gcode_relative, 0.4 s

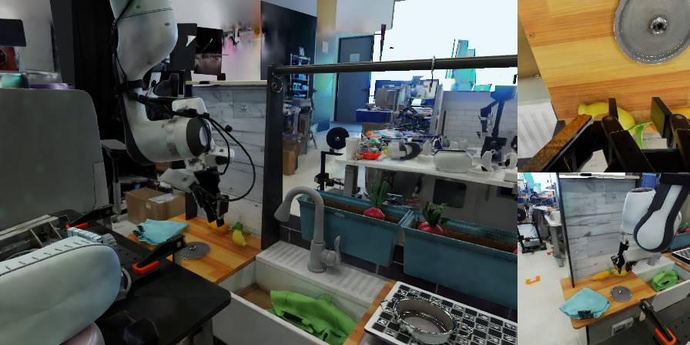R 593 42 87, 18 -5 -98, 11 99 -3, 34. Camera 23 -598 459, 74 62 -26, 64 -77 0

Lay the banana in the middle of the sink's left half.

G91 G1 X18.6 Y-12.2 Z7.6 A-3.3 B-2.4 C22.9 S34.2
